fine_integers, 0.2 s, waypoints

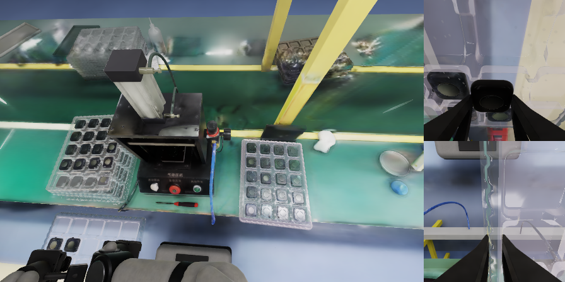R 252 89 68, -1 -1 -100, 0 100 -1, 12. L 207 304 82, 2 25 -97, -100 0 -3, 38. Camera 350 -176 671, 43 7 -90, 6 -100 -5
25205,8910,6784,-63,-31340,149,1225,20724,30394,8217,-20743,20717,2424,3828

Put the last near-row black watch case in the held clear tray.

25387,9082,6958,-289,-31346,68,0,20251,30681,8019,-20786,20772,2583,2536
